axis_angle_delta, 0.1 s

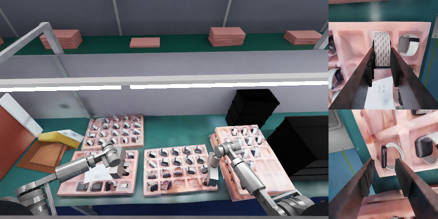R 417 -271 106, -10 -1 -99, 97 -20 -10, 31. L 464 261 121, 0 -10 -99, -100 -1 0, 19. Base. Camera 60 2 1116, 69 0 -73, 0 -100 0

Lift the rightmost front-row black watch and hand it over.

right position: 0.0 -0.1 -0.2; gripper: 3.2
left position: 0.0 0.0 0.0; gripper: 1.2
base: 0.0 0.0 0.0
